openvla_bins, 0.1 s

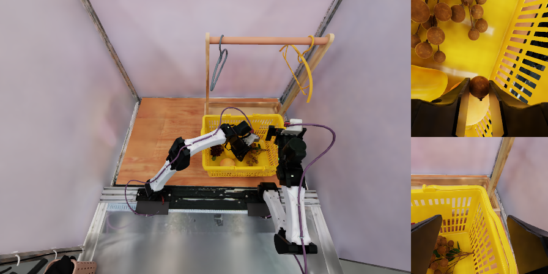R 355 -39 745, 21 -81 54, 97 9 -25, 89. L 201 119 915, 55 56 62, 30 56 -77, 27. Camera 956, -2 -51 -86

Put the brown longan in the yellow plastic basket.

128 128 128 128 128 128 255 130 130 130 129 128 128 47
